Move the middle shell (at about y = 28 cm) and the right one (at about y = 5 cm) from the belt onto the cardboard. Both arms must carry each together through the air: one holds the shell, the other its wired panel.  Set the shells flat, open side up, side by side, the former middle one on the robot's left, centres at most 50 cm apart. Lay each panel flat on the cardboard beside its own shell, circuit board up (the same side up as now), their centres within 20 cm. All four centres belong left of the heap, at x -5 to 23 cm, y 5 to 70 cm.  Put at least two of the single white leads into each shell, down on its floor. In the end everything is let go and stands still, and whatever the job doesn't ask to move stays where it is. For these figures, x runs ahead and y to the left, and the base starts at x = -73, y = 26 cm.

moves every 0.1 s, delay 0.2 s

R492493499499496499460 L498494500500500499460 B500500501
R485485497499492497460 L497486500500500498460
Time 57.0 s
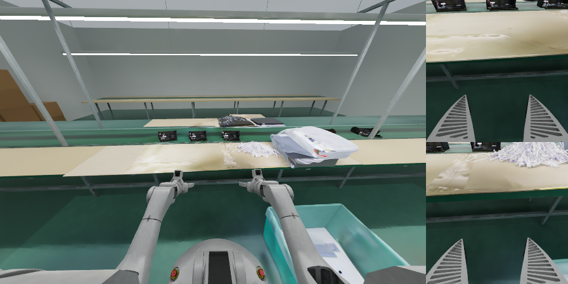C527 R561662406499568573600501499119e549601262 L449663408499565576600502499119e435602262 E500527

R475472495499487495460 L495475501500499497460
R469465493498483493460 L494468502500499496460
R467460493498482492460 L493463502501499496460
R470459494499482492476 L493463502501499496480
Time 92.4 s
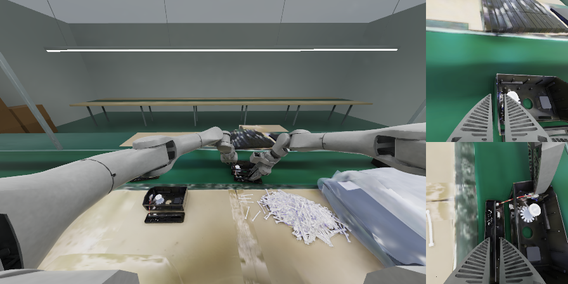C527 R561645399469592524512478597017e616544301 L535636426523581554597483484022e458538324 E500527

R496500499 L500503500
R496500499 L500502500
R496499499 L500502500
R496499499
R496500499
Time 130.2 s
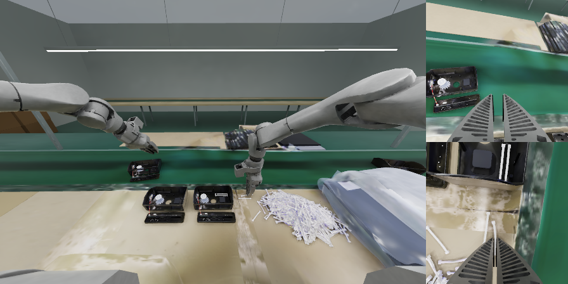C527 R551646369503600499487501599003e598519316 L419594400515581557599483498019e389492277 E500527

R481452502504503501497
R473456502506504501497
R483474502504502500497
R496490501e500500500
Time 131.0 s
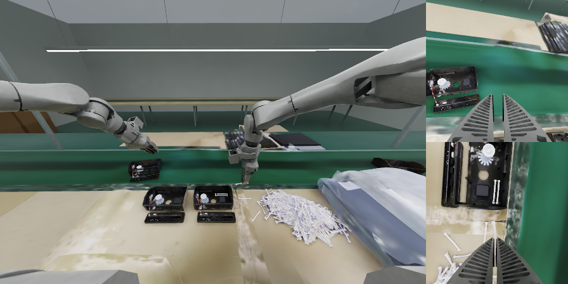C527 R542625370502600506489495599003e598509315 L419594400515581557599483498019e389492277 E500527

R502500499
hold
hold
hold
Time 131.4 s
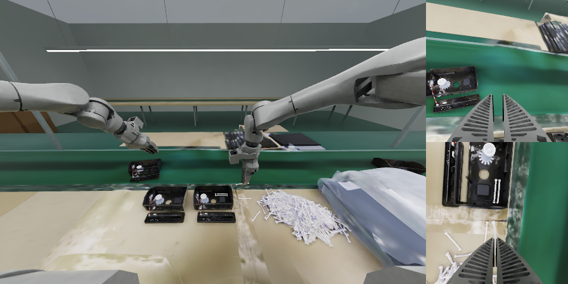C527 R542625370502600505490495599003e598509315 L419594400515581557599483498019e389492277 E500527

hold
R488500499501501501497
R476500498
R467501497502500502498
R464502498502500503497
R463502497502500503497
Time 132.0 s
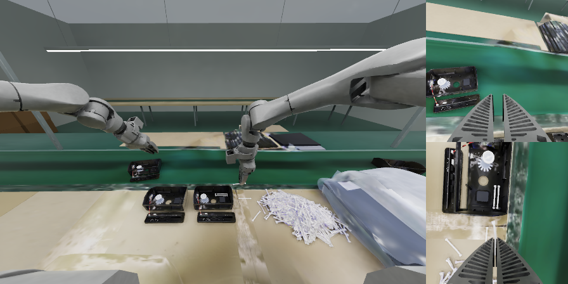C527 R536625369501600506491494599003e596510316 L419594400515581557599483498019e389492277 E500527

R476502498
R476502498501500501497
R468501499502501502497
R462501497502501503497e482516509
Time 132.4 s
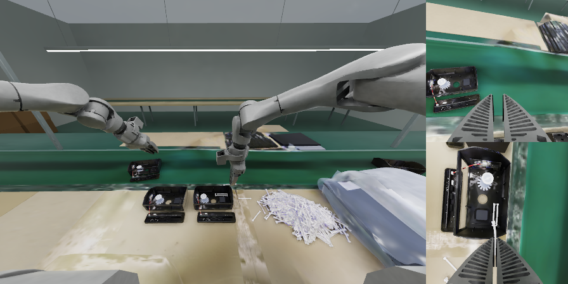C527 R524625368497600509492491599003e590512319 L419594400515581557599483498019e389492277 E500527

R477502497e489513506
R478504497501500501498
R468501499503501502498
R461501497502500503498
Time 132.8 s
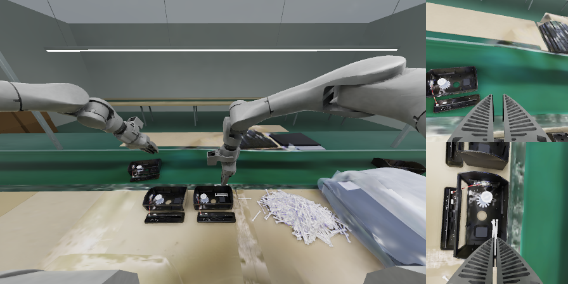C527 R513625368494599511493489599003e585516322 L419594400515581557599483498019e389492277 E500527

R477503497
R476502498501500501497
R467500498502501502497
R461501496502501503497
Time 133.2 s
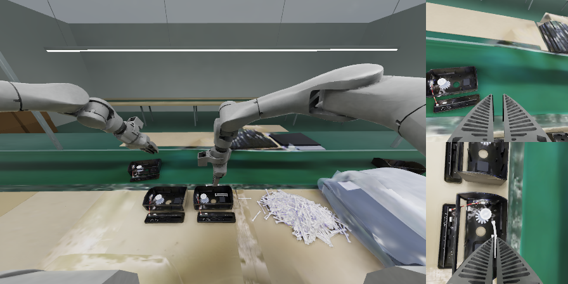C527 R501625367492599513494486599003e578519324 L419594400515581557599483498019e389492277 E500527

R476503497
R476502497501500501497e482499502
R467500498502500502498e476499501
R459498500504500503498
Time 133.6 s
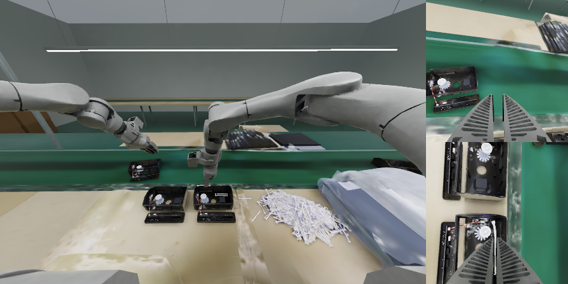C527 R490625366489598515496484599003e570523325 L419594400515581557599483498019e389492277 E500527

R471498499502500503498
R475502496501500502497
R468501498502500502498e476501499
R461501496502500503498e471501497
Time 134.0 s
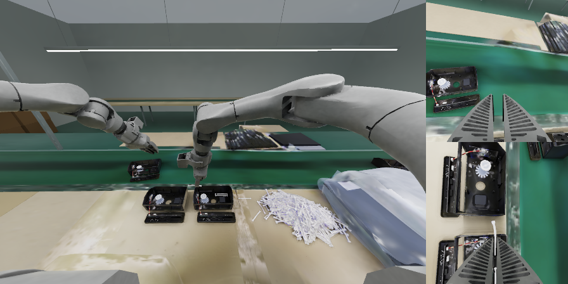C527 R478625366486597519497481598003e562524326 L419594400515581557599483498019e389492277 E500527

R472499499502500502498
R472502500502500502498
R466507500502500503497
R468519501
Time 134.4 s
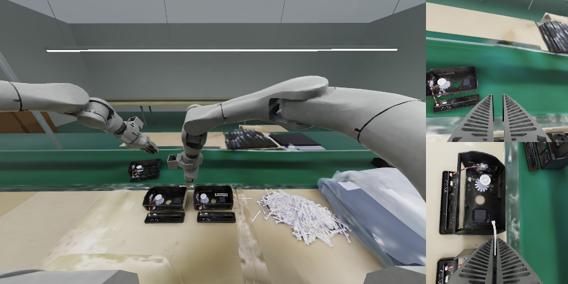C527 R467626365484596521498478598003e553525325 L419594400515581557599483498019e389492277 E500527

R475525503
R485519502
R489517500
R492518502
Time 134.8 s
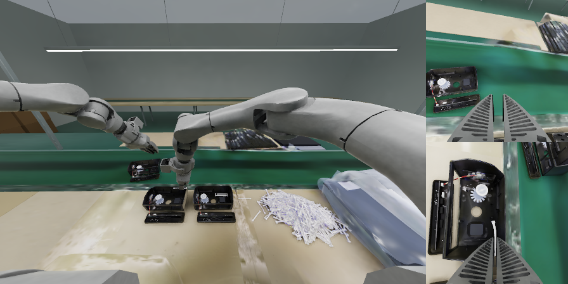C527 R458632367483596523499477597003e545531323 L419594400515581557599483498019e389492277 E500527

R493517503
R493514502
R494511502
R494509502
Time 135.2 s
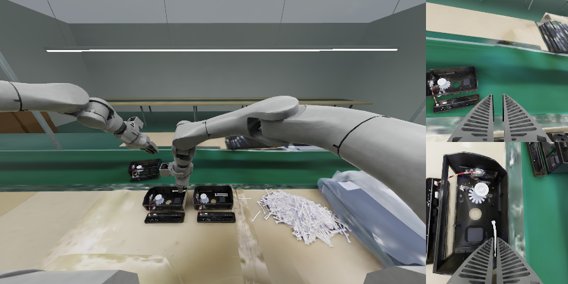C527 R456638368482596522499477597003e543535322 L419594400515581557599483498019e389492277 E500527

R495507501
R495506501
R496506502
R495505501
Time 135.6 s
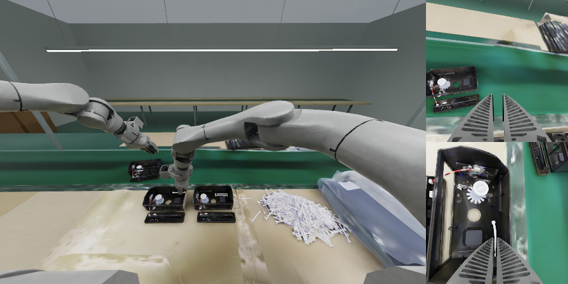C527 R455642368482596522499477597003e541537321 L419594400515581557599483498019e389492277 E500527

R495505501
R496505501
R497503501e501507499
R497501500e501506500
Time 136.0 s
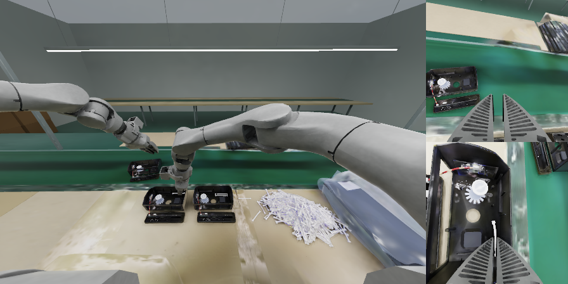C527 R455644369482596522499477597003e540539321 L419594400515581557599483498019e389492277 E500527

hold
hold
hold
hold
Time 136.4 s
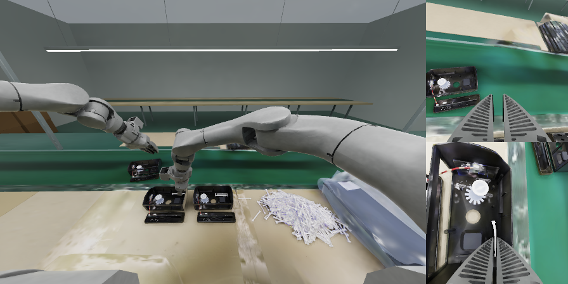C527 R454645369482596522499477597003e540540320 L419594400515581557599483498019e389492277 E500527

hold
R499499501500500501514
R499499501500500500512
R499500501501500500510
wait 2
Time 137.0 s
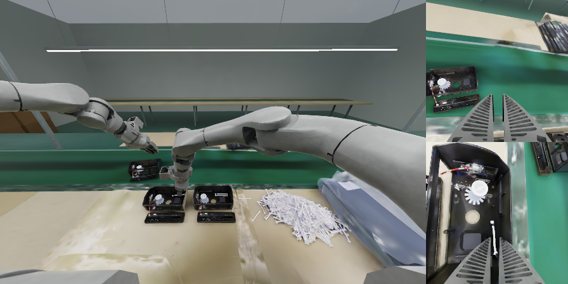C527 R454644369482596522499477597013e540540321 L419594400515581557599483498019e389492277 E500527

hold
R503489497
R505478494
R510463494
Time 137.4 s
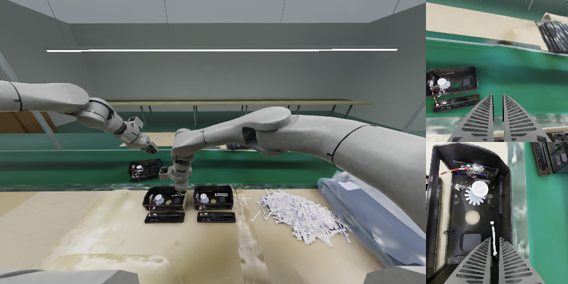C527 R454644368481596523499477597014e541539321 L419594400515581557599483498019e389492277 E500527

R514455494
R520463497500500499500
R523475500
R530486500499501498500
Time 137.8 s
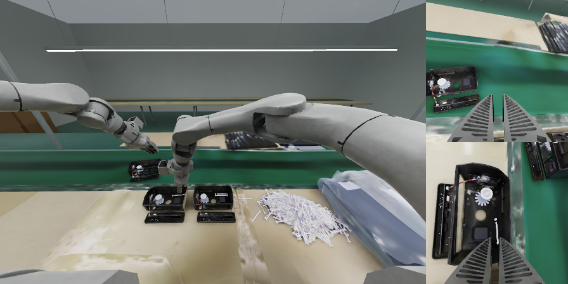C527 R457631364481596522499478597014e547532323 L419594400515581557599483498019e389492277 E500527

R536493501498501498500
R532496502498501498500e522481503
R533498502498501498500e522480502
R531495504498500498500
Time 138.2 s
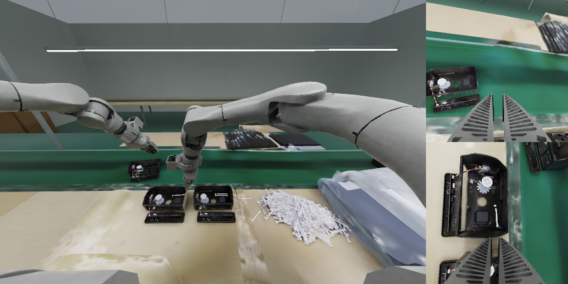C527 R469627363484597519499480598014e555526325 L419594400515581557599483498019e389492277 E500527

R536498503497500498500
R522498504
R522498503499500499500
R529499502499500498500
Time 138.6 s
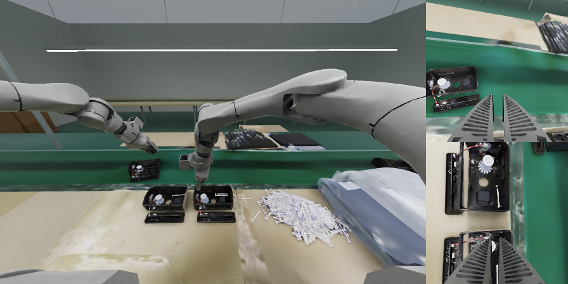C527 R482627363488598515499485599014e564521326 L419594400515581557599483498019e389492277 E500527

R536499503498500498500
R522499503
R522498503499500499500
R530499501498500498500e519488496
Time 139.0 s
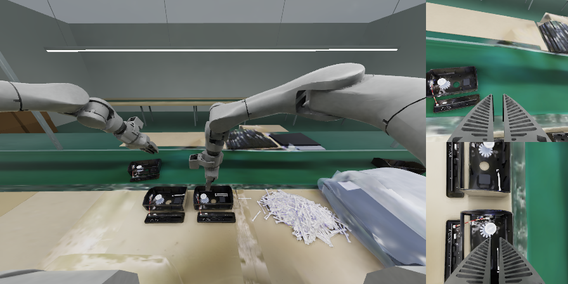C527 R494627363491599512499488599014e572518325 L419594400515581557599483498019e389492277 E500527

R536499502498501498500
R520497504
R521498503499500499500
R530500502498499498500
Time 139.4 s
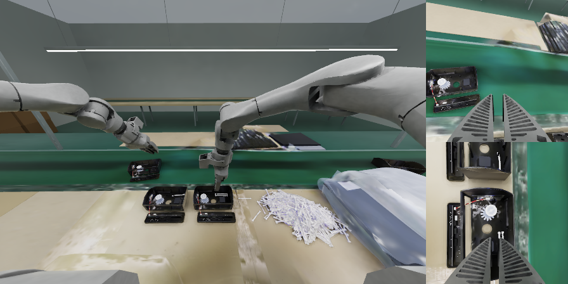C527 R505627363493599509500491600014e579515323 L419594400515581557599483498019e389492277 E500527

R536499503498500498500
R521498502
R521498502499500499500
R530500501498499499500
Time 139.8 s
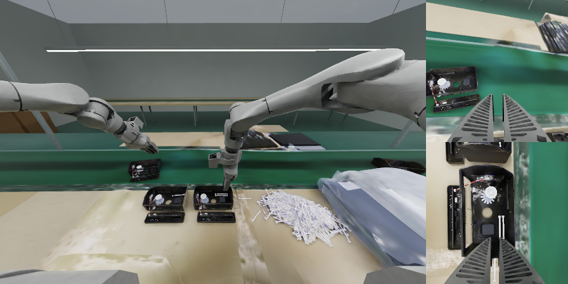C527 R517628363496600506500494600014e585513321 L419594400515581557599483498019e389492277 E500527

R536499502498500498500
R521498502
R520501503499500499500e513504495
R528506501498500499500e517506493
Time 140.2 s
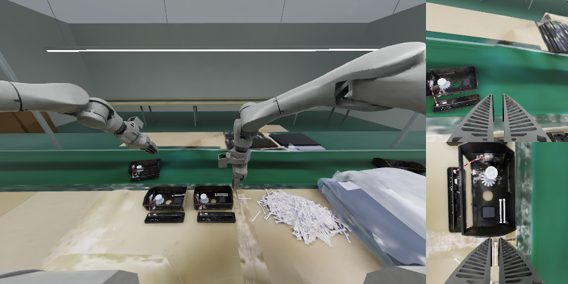C527 R529628363499600503500497600014e591511319 L419594400515581557599483498019e389492277 E500527

R531508499497500499500
R525516499498500499500
R519520502499500499500
R512517501
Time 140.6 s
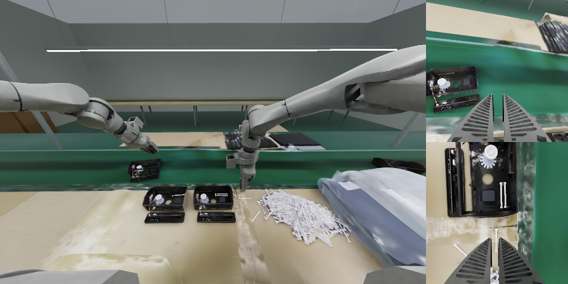C527 R539631363501600500501500600014e596513317 L419594400515581557599483498019e389492277 E500527

R505518500
R501520500
R502520500
R501516500
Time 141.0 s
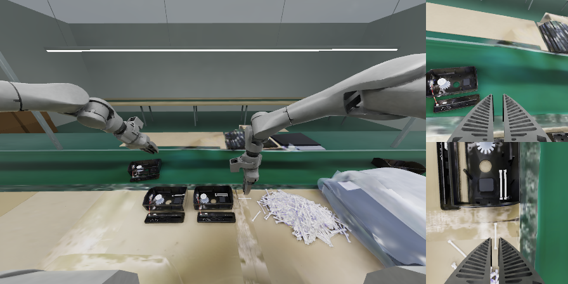C527 R544637364502600499501501600014e598516317 L419594400515581557599483498019e389492277 E500527

R500513501
R500511501
R500510501
R500508501
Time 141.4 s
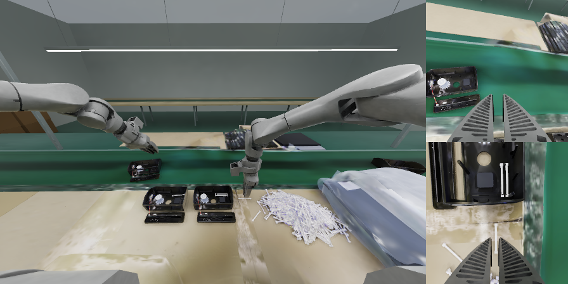C527 R544643364502600499501501600014e598519317 L419594400515581557599483498019e389492277 E500527

R500507501
R500506501
R499506501e500509501
R499506501e500509501
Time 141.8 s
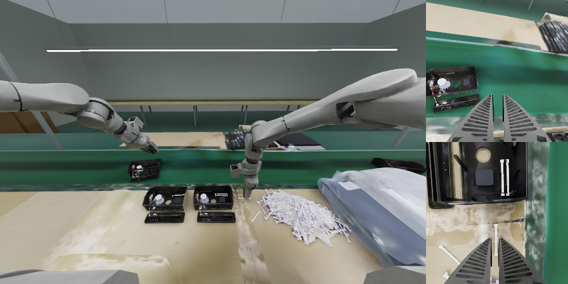C527 R545645363502600499501501600014e597521317 L419594400515581557599483498019e389492277 E500527

R501505499
R501503500
hold
hold
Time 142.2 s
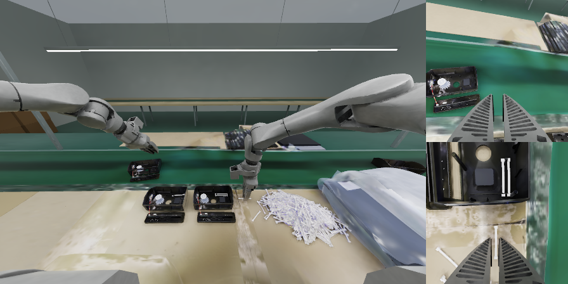C527 R544647364502600499501501600014e598523317 L419594400515581557599483498019e389492277 E500527

hold
R501501501500500499494
R501501501500500499494
R501500501
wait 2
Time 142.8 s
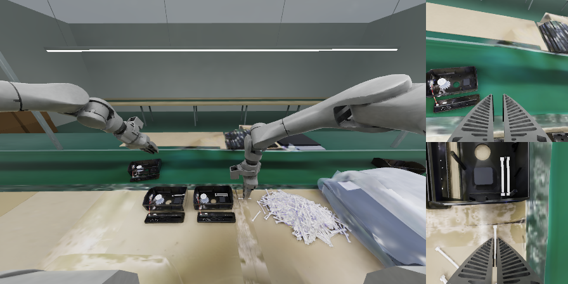C527 R544647364502600499501501600005e597523317 L419594400515581557599483498019e389492277 E500527

hold
R500500500500499500496
hold
hold
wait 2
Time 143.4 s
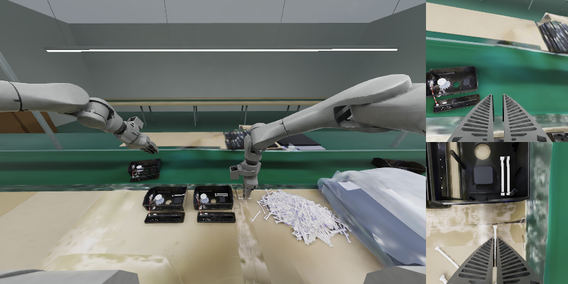C527 R545647364503600499501501600003e597523317 L419594400515581557599483498019e389492277 E500527

R499489500
R499479500
R495464502
R492454502501501500498
R481453504503501500498
R473458503504501500498
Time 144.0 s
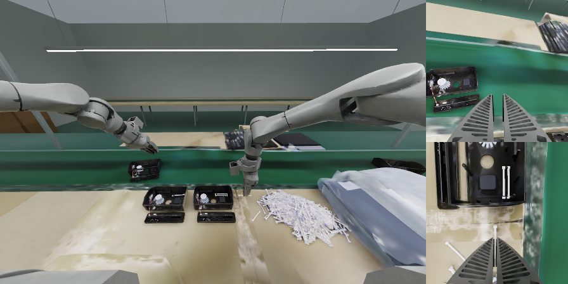C527 R543638363502600499499501600003e597518317 L419594400515581557599483498019e389492277 E500527

R482476502503500500498e493494502
R496492502e499501501
R503501499
R502501499
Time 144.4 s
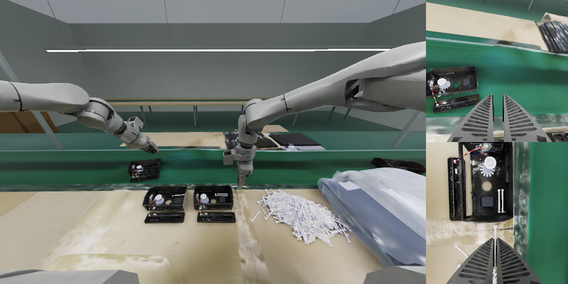C527 R535625364502600503499497600003e595511317 L419594400515581557599483498019e389492277 E500527

R502501499
R502501499
hold
hold
hold
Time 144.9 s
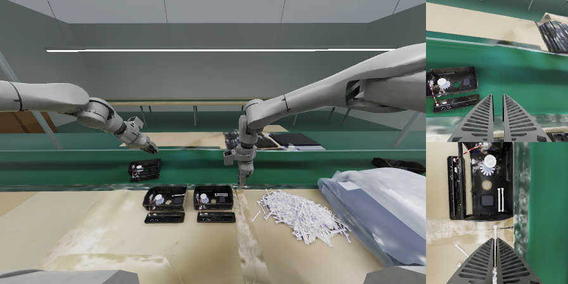C527 R536625364502600503500497600003e595512317 L419594400515581557599483498019e389492277 E500527

hold
R488500501
R477500501501500502498
R468501500
R466502499501500502498
R464502499501499503498
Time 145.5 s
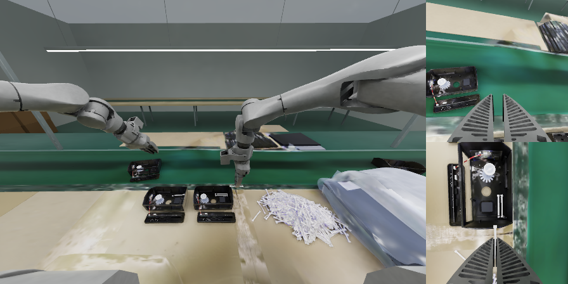C527 R530624364500600504500496600003e592513319 L419594400515581557599483498019e389492277 E500527

R464503498501499503498
R463502499501500502498
R464502499501500502498
R464502499501499502498
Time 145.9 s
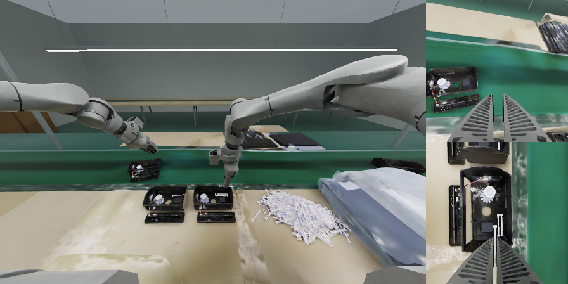C527 R515624364496600505500495600003e584516322 L419594400515581557599483498019e389492277 E500527

R463502499501499502498
R463502499501500503498
R463502498501500503498
R463502498501499502498e474502503
